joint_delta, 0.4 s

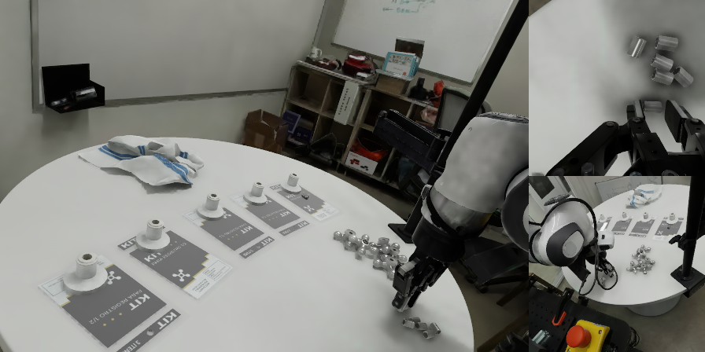R joints -18 43 -7 -145 -22 189 23, 362 -132 17, 0 0 -100, 39 92 0, 27. Camera 380 460 403, 43 -81 -41, -80 -55 25

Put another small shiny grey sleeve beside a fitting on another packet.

R501500500500503500500498
